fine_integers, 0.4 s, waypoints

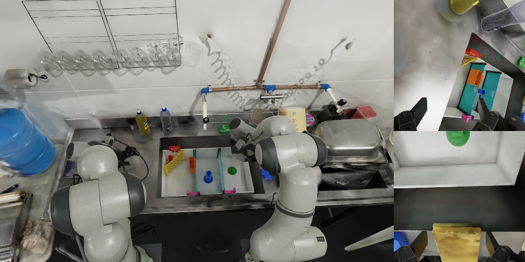R 536 -367 15, -2 -47 -88, 100 -2 -1, 88. L 461 313 164, 31 -51 -80, 32 -74 60, 79. Camera -122 16 1250, 56 -3 -83, -5 -100 0
53592,-36743,1524,19686,19392,-5028,8762,46078,31317,16420,24612,5391,2690,7948

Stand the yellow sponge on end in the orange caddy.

53706,-36895,1320,19665,19344,-4976,8782,46078,31315,16418,24619,5396,2701,7988
